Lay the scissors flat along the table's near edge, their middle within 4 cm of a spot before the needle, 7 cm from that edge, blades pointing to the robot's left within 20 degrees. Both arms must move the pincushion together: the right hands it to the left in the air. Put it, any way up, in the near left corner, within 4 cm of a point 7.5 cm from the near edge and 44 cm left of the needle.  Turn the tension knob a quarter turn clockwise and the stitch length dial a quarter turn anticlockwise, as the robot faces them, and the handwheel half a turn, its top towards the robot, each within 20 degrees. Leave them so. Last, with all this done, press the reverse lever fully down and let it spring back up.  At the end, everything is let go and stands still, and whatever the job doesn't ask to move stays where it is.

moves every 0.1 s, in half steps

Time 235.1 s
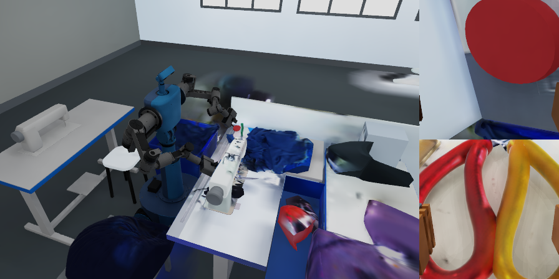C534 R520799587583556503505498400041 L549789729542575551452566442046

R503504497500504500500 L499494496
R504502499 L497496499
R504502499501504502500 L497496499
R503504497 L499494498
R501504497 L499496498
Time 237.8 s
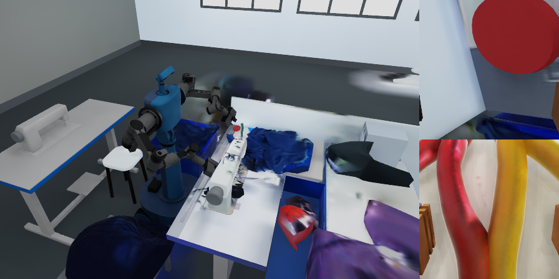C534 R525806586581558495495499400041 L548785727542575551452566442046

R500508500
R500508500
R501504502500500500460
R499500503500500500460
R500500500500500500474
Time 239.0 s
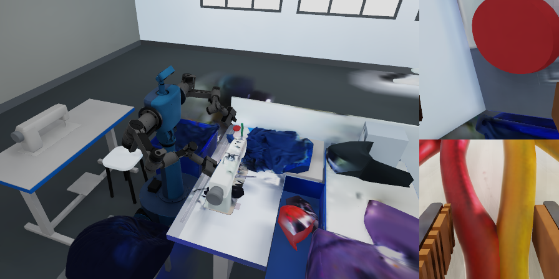C534 R523803587581559496494501400027 L548785727542575551452566442046

R498496501
hold
hold
hold
R490498495498498501490
R479496495498494501490
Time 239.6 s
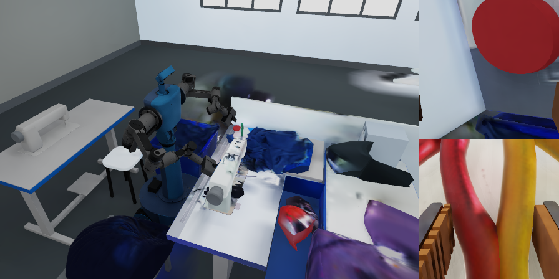C534 R521802586581559496496500400027 L548785727542575551452566442046

R475496494500494500490
R474498492501494502490
R476498492501490502490
R476498492500490500490
R473500490500488500490
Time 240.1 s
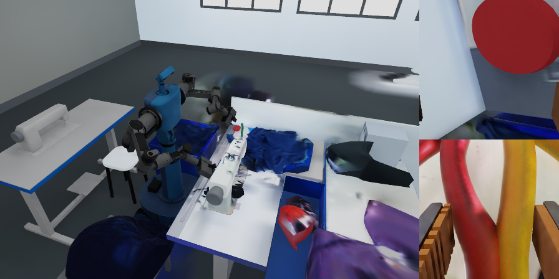C534 R514801585581559503504500400027 L548785727542575551452566442046

R473500490500486500490
R475500490500486500490
R474502492500484500490
R474502492500484500490
R474500492500484500490
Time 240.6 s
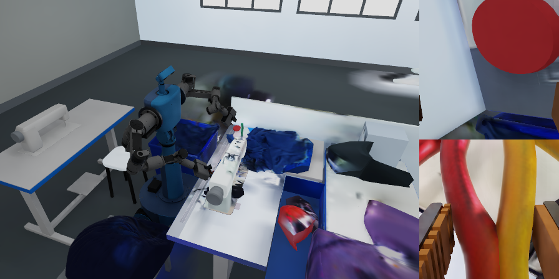C534 R508800583579559516520499402027 L548785727542575551452566442046

R473500490500484500490
R474502488501486502490
R475500490503486501490
R474500492502484499490
R474502492500486500490
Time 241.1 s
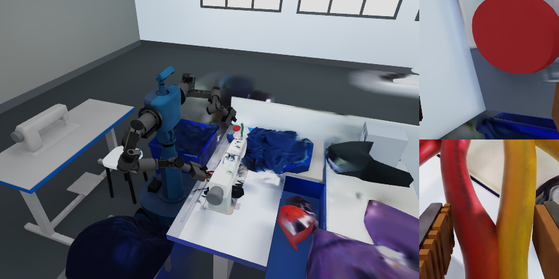C534 R500800582576559529537498407027 L548785727542575551452566442046

R476502492503486501490
R476500494503486501490
R479500495503488503490
R482502498503488503490
R485502501505488502490
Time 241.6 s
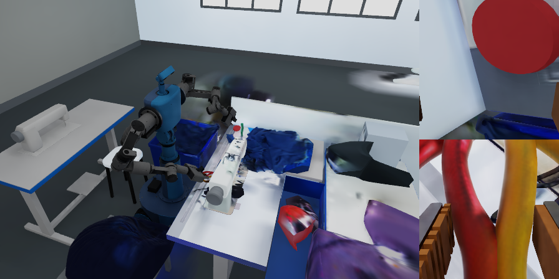C534 R494801582570559540551497414027 L548785727542575551452566442046

R488502502504488501490
R489502504505488502490
R492502507503490503490
R495500510503488501490
R498500511500486500490
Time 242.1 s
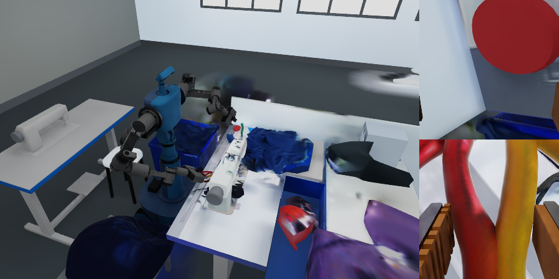C534 R492801583564559549561499421027 L548785727542575551452566442046

R500502513501488502490
R504502516500488500490
R505500520502488499490
R507500521502488499490
R510500522500488500490
